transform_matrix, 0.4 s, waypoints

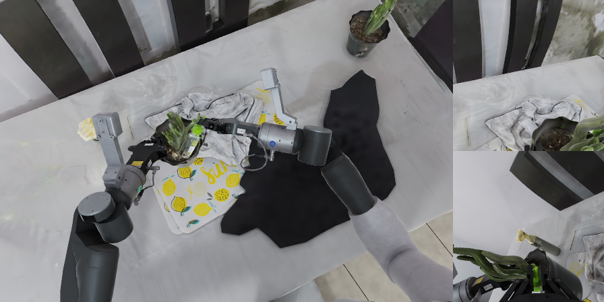R 530 -26 215, 64 75 -17, 31 -45 -84, 9. L 553 84 176, 65 -52 -56, -46 -85 26, 8. Camera 194 68 973, 31 -14 -94, -42 -91 0
right matrix: 0.704 0.310 0.639 0.530 -0.483 -0.451 0.751 -0.026 0.521 -0.837 -0.168 0.215; gripper: 0.009
left matrix: 0.606 -0.465 0.645 0.553 -0.091 -0.846 -0.525 0.084 0.790 0.259 -0.555 0.176; gripper: 0.008

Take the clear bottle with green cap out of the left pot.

right matrix: 0.703 0.310 0.640 0.570 -0.485 -0.449 0.750 -0.082 0.520 -0.838 -0.165 0.280; gripper: 0.000
left matrix: 0.604 -0.465 0.648 0.554 -0.089 -0.847 -0.525 0.084 0.792 0.259 -0.553 0.177; gripper: 0.000
